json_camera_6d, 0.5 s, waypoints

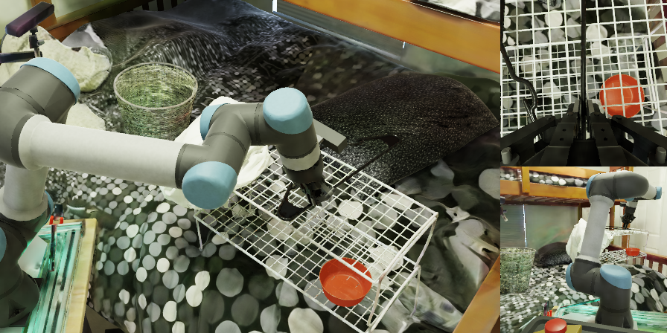R 133 63 1048, 25 56 79, 68 48 -56, 7. Camera 1168, 0 -75 -66
{"arm": {"position": [0.133, 0.063, 1.048], "rotation": [0.692, -0.676, 0.253, 0.676, 0.484, -0.556], "gripper": 0.007}}

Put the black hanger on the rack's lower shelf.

{"arm": {"position": [0.045, 0.155, 0.913], "rotation": [0.794, -0.576, 0.196, 0.542, 0.525, -0.656], "gripper": 0.000}}
